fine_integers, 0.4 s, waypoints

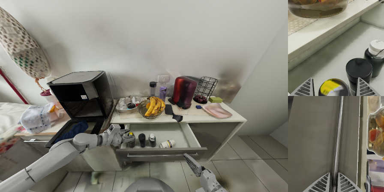R 312 -239 -34, 91 33 -26, 25 9 97, 9. L 455 144 -2, 53 -62 -59, -76 -65 -1, 69. Base. Camera 57 26 605, 85 1 -53, 0 -100 -2
31180,-23927,-3440,11844,16842,12936,905,45503,14434,-249,22696,-10592,11638,6868,0,0,0

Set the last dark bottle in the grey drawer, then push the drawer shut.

31188,-23932,-3440,11855,16832,12929,0,45333,15386,8080,22738,-10555,11832,6933,-18,-5,-2
